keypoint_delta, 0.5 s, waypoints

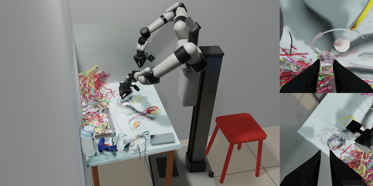R 6 1065 1908, 0 100 0, -53 0 -85, 21. L -131 1236 1756, -35 93 -6, 36 8 -93, 29. Camera 1280, 0 56 83, 100 0 0

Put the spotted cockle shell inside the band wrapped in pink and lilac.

R500500500502500504498500496 L500518495492501517508501513
